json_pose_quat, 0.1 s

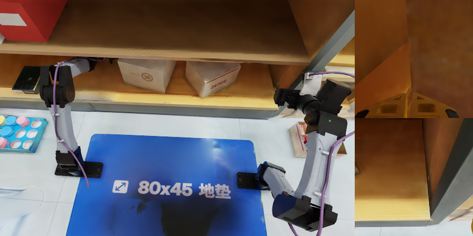R 272 -442 312, 85 1 -53, 2 -100 2, 93. L 567 267 190, 42 -90 -10, -91 -42 -3, 0. Camera -195 -33 914, 47 2 -88, 7 -100 2
{"right": {"position": [0.272, -0.442, 0.312], "rotation": [0.003, 0.874, 0.011, 0.485], "gripper": 0.093}, "left": {"position": [0.567, 0.267, 0.190], "rotation": [0.354, 0.618, -0.407, 0.572], "gripper": 0.000}}

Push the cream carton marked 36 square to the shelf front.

{"left": {"position": [0.575, 0.261, 0.183], "rotation": [0.366, 0.628, -0.397, 0.560]}}
